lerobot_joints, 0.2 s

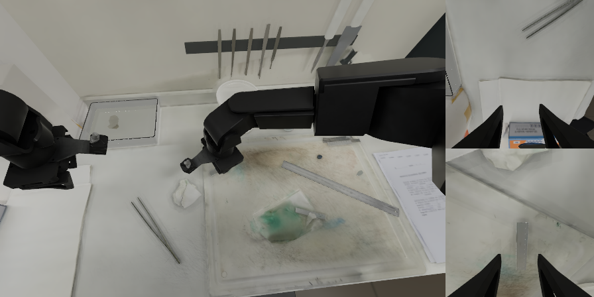R joints -64 11 100 -82 -50 41 66, 462 21 39, 0 1 -100, 86 51 0, 41. L joints 88 -74 -112 121 65 -26 -72, 377 325 177, -2 8 -100, -98 -21 0, 42. Torso joints 45. Base. Camera 219 27 543, 51 -2 -86, -2 -100 1
{"right_j1.pos": -64.0, "right_j2.pos": 10.7, "right_j3.pos": 99.9, "right_j4.pos": -81.6, "right_j5.pos": -50.1, "right_j6.pos": 41.1, "right_j7.pos": 66.3, "right_grip.pos": 41, "left_j1.pos": 87.5, "left_j2.pos": -73.9, "left_j3.pos": -112.4, "left_j4.pos": 121.2, "left_j5.pos": 65.2, "left_j6.pos": -26.2, "left_j7.pos": -71.7, "left_grip.pos": 42, "t1.pos": 44.7, "forward.pos": 0.0, "left.pos": 0.0, "turn_left.pos": 0.0}

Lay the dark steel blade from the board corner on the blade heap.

{"right_j1.pos": -64.1, "right_j2.pos": 10.4, "right_j3.pos": 100.0, "right_j4.pos": -81.5, "right_j5.pos": -49.9, "right_j6.pos": 41.1, "right_j7.pos": 66.3, "right_grip.pos": 42, "left_j1.pos": 87.5, "left_j2.pos": -73.9, "left_j3.pos": -112.4, "left_j4.pos": 121.2, "left_j5.pos": 65.2, "left_j6.pos": -26.2, "left_j7.pos": -71.7, "left_grip.pos": 44, "t1.pos": 44.7, "forward.pos": 0.0, "left.pos": 0.0, "turn_left.pos": 0.0}
